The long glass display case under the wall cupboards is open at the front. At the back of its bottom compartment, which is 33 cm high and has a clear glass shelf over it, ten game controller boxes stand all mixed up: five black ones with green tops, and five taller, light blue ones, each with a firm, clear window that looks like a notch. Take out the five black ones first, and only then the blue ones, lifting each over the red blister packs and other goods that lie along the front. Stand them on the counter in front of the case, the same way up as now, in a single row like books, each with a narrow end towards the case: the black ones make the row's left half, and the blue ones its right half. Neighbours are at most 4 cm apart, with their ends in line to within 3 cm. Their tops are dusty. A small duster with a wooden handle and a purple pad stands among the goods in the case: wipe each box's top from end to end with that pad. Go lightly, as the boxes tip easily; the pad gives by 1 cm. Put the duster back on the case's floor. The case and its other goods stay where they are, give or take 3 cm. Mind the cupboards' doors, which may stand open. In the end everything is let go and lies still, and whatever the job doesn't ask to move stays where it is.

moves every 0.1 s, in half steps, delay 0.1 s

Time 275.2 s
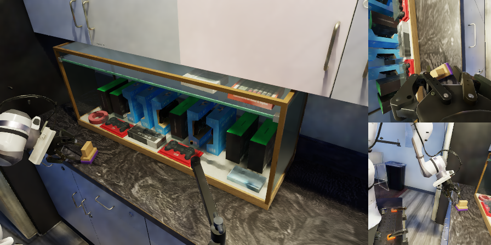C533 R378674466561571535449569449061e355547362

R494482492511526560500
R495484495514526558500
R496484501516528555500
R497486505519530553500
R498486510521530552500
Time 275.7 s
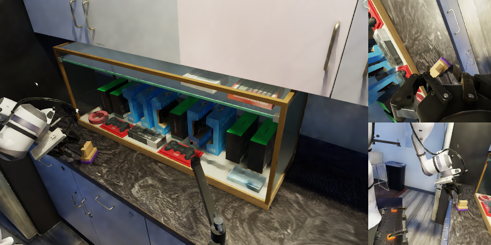C533 R377674467539586533420549467061e361545358

R499488512524532550500
R503488515526534549500
R504488517526538549500
R505490522527538545500
R505492524528536541500
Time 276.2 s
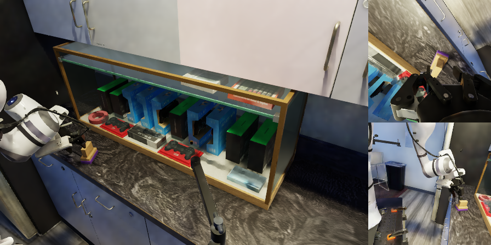C533 R377673470520589540404526491061e364545359

R503496523525532536500
R505500522522530531500
R508500520517526526500
R508498520514522520500
R505496515511514515500
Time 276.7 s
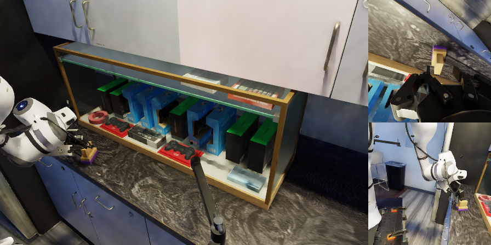C533 R377673473511587548401506512061e366546361

R504494511508508508500
R500494508505504505500
R500494508
R498494508
R498494508
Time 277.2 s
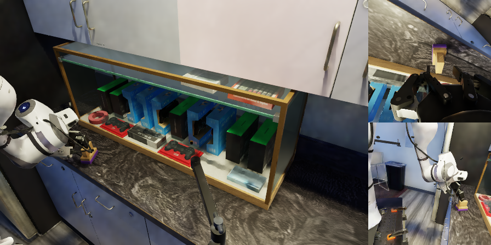C533 R378673474510586550401502517061e365546362

R499496506
hold
hold
hold
hold
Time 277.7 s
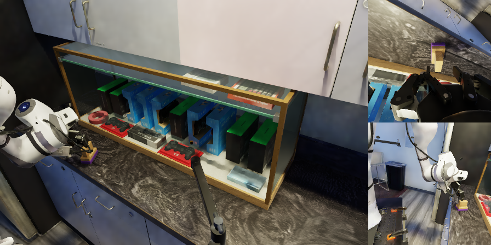C533 R377672475510585551402501518061e365546362

R504502499
hold
hold
hold
hold
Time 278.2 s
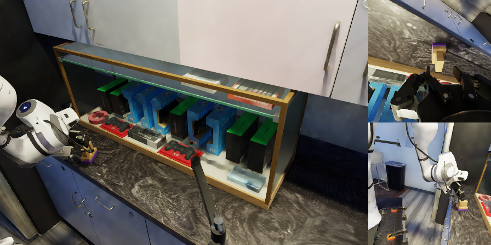C533 R378673475510585551401501517061e365547362

hold
R500508508502500500500
R502518517506500499500
R505536532511500498500
R508552547513500497500
R504560554511500496500
R503560560509502496500
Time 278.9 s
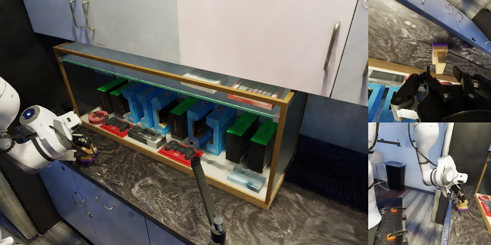C533 R379677477509583555401500516061e362550368

R503548558509502496500
R505536552507502497500
R503524544507502497500
R504516538
R502508529
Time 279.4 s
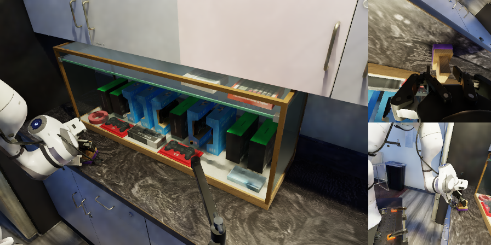C533 R379686483509581558401500515061e357558378

R501502523
R500498518
R498494516
R499494514
R499494514
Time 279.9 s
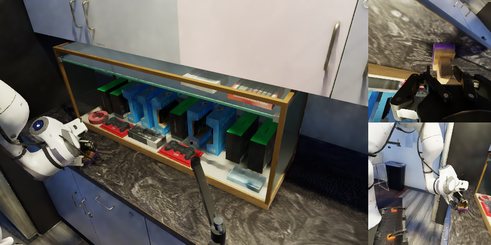C533 R380687485509580559401501515061e356560380

R497496512
R496500507
R497502503
hold
hold
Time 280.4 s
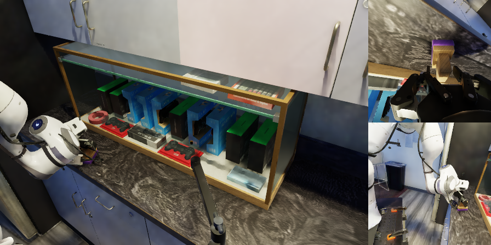C533 R379686486510580560401500516061e355561381

hold
hold
hold
R500500498500500500460
R500500498500500500460
R500500498500500500460
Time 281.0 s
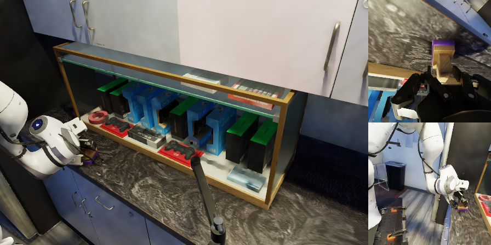C533 R380686486510580560401501516053e354561381

R500500498500500500460
R500500498500500500460
R500500498500500500470
R500500498500500500476
R500500498500500500477
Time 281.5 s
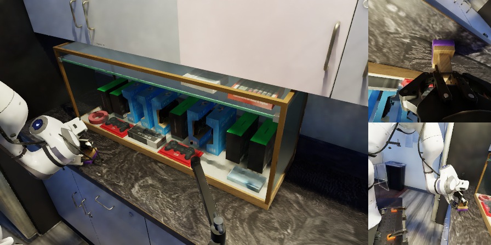C533 R380686487510580560401501516023e354561381

R500500498500500500477
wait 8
R495494511
R492490525
R481484539
R472480553498502500490
R459480565498506500490
R449478571498508500490
R438476576498510500490
R424478581498510500490
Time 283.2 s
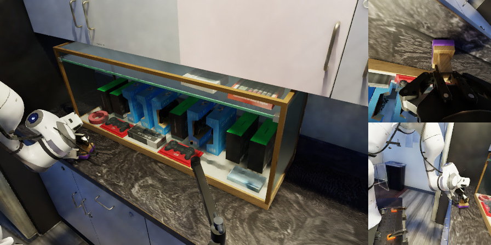C533 R373684494511580559402501517023e353561381

R409480588498510500490
R399480596498510500490
R384482605498512500490
R372482613500512500490
R361484616500512500490
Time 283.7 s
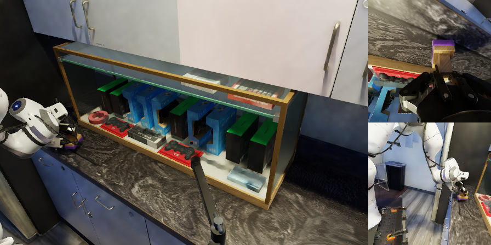C533 R354679507514580558402501522023e345565382

R354486619500514500490
R353490617500514500490
R353492617502514500490
R365498607502514500490
R379504600502514498490
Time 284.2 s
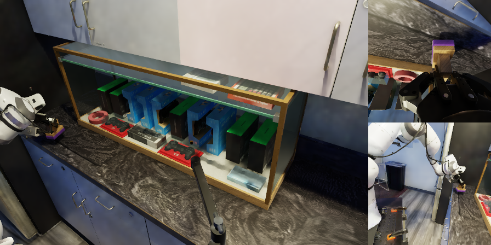C533 R326676524517581557404501528023e335575386

R405518585502512498490
R424528573502512500490
R450540557502510500490
R469544546502508500490
R484540535502506500490
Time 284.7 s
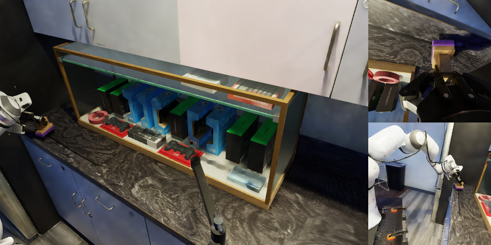C533 R309680534520580556405501532023e328591392

R496534528500506502490
R505522524500506502490
R510514521500506502490
R511506517500506502490
R511500515500506502490
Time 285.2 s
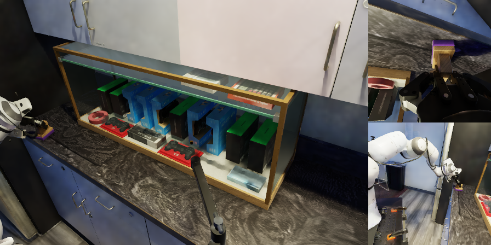C533 R307687536521579557405501532023e327599394

R511500513500506502490
R512500511498506502490
R512500511498506502490
R512500511
R510500508
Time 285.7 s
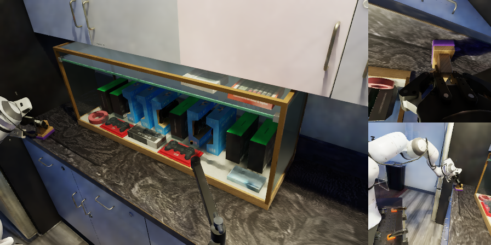C533 R307687537521579557406501534023e327600394

R505502505
hold
hold
R497502497
R497500497
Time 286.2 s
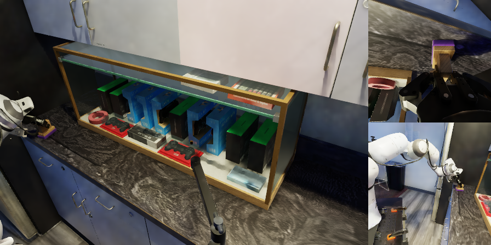C533 R308687538522580556406501535023e328601395

R497502497
hold
hold
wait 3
R500500498500500500529
R500500498500500500529
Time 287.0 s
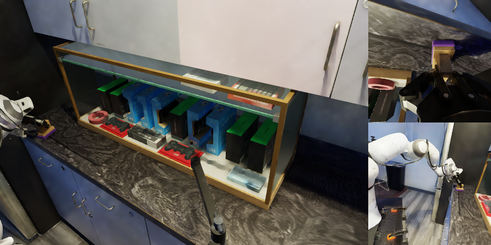C533 R308687538522580556406501535023e328601395

R500500498500500500528
R502500498500500500520
R502498498500500500512
hold
hold
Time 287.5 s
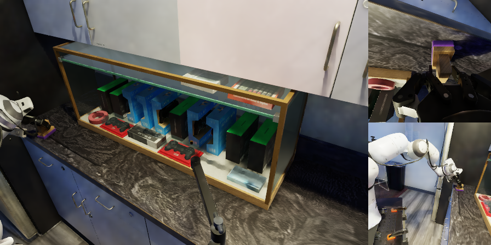C533 R308687538522580556406501535051e328601395

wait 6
R500490498507500497500
R499480496512500494500
R497472493518498494500
R492464488523498491500
R493460484525498489505
R494458480525500489505
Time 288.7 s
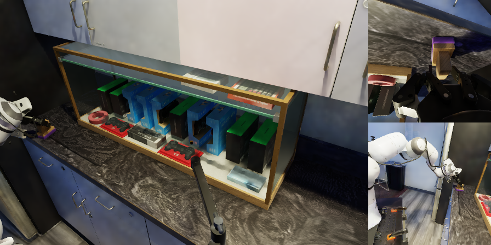C533 R308684539524575562406500535052e325600393

R495460478525500489500
R495460478525498491500
R494460480523498489500
R494462482523498489500
R499466487523500487500
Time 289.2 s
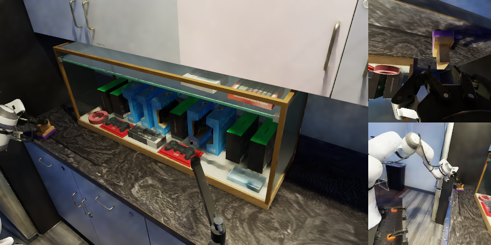C533 R308677537529563572407500537057e316597387

R502474492521500486500
R506482499520502484500
R509490506520504482500
R512492511519504480500
R513494513517506479500
